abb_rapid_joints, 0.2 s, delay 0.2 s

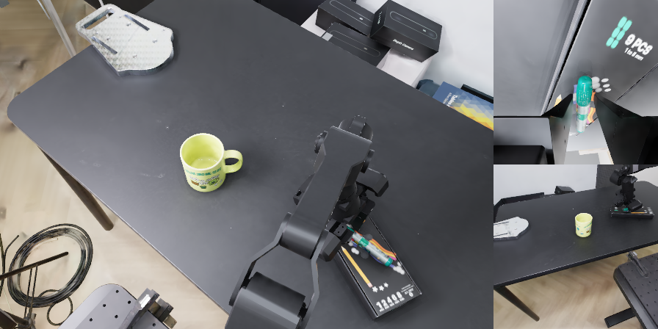R joints 10 148 126 -69 22 -75, 493 23 49, 5 -37 -93, 99 -7 8, 26. Camera 149 5 774, 41 31 -86, 61 -79 0
MoveAbsJ [10.2,147.8,126.0,-69.4,21.7,-75.1], vmax, fine, tool0;
g_MoveTo 25.8;

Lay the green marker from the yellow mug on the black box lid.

MoveAbsJ [11.0,145.3,127.9,-73.9,21.9,-74.2], vmax, fine, tool0;
g_MoveTo 45.3;
